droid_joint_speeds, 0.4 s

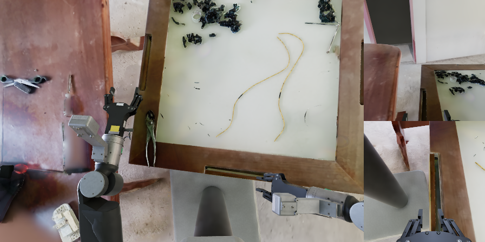R joints -58 52 11 -126 2 6 49, 159 -163 60, 12 66 -74, 98 -18 0, 27. L joints 22 9 0 -120 -7 23 -6, 465 215 184, 95 -14 -28, -14 -99 0, 70. Camera 299 -23 723, 12 14 -98, -8 -99 -15

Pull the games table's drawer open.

[0.12, 0.00, -0.16, 0.08, -0.04, -0.01, -0.04, 0.62, 0.00, 0.00, 0.00, 0.00, 0.00, 0.00, 0.00, 0.00]
